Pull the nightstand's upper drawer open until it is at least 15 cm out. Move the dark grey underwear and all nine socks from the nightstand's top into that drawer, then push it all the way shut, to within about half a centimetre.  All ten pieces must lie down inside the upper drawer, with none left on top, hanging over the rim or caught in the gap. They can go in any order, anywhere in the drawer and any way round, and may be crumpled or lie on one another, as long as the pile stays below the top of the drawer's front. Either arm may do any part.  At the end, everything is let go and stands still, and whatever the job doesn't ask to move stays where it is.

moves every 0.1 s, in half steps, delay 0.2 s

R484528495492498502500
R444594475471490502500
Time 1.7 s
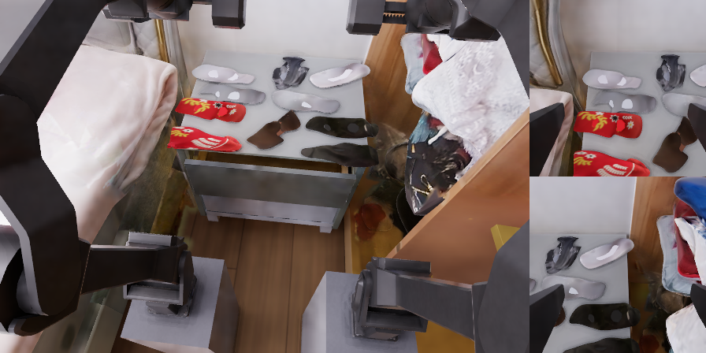C556 R549570360509564576599499489086 L469571369510566575599500487087

R403666440449482498500
R393698405437476492500
R418676392443478487500
R456614417463486486500
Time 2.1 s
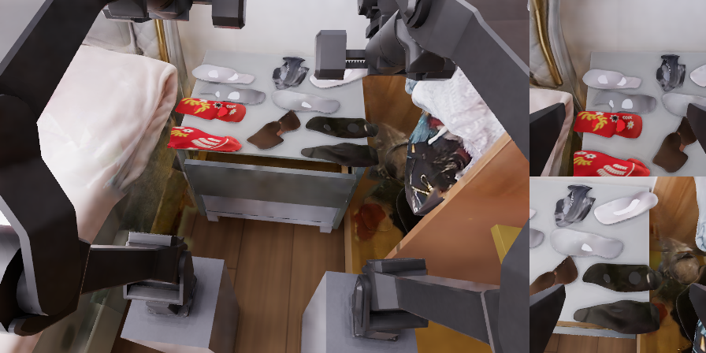C556 R536592352504580559600496498086 L469571369510566575599500487086

R482546462485494492500
R496508493
hold
hold
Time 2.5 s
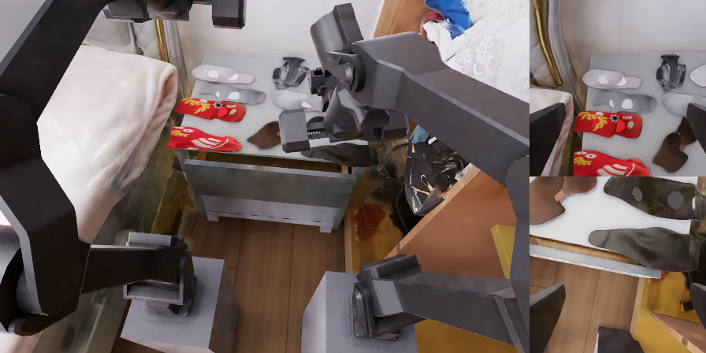C556 R528612338506591540599490508086 L469571369510566575599500487086

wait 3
R498504501501496497500
R492514506501486493500
R481532512501472486500
R472548515502458478500
R465558514501448472500
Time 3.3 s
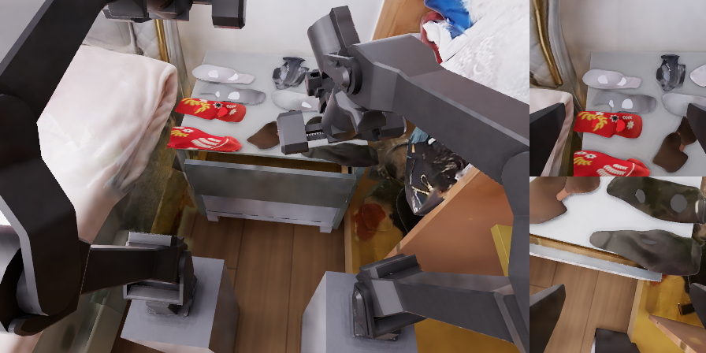C556 R527613339506591541598487514086 L469571369510566575599500487086

R461566512503442467500
R458570506504436464500
R457572500504434461500
R460572492504434461500
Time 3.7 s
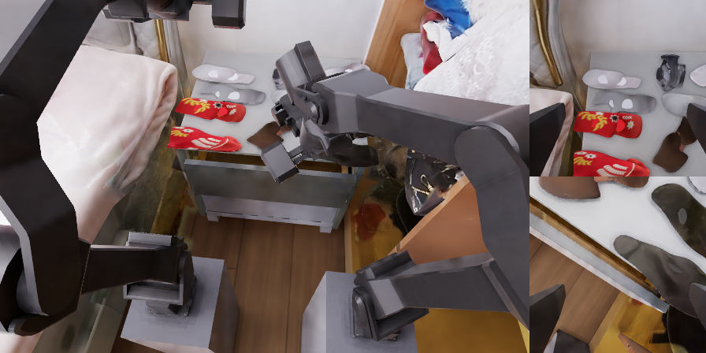C556 R520625342508589545582469548086 L469571369510566575599500487086

R463568486504436461500
R468560483505440463500
R476550481505446466500
R481540481503456471500
